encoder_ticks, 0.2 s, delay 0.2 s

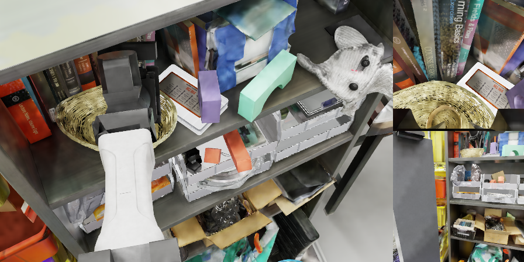R joints 17 134 112 -16 7 5, 600 160 467, 79 11 -60, 14 -99 1, 35. Camera 146 0 1134, 53 6 -85, 11 -99 0
2236,3569,3327,1868,2127,2100,35

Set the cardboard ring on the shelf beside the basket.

2235,3568,3320,1869,2126,2100,34
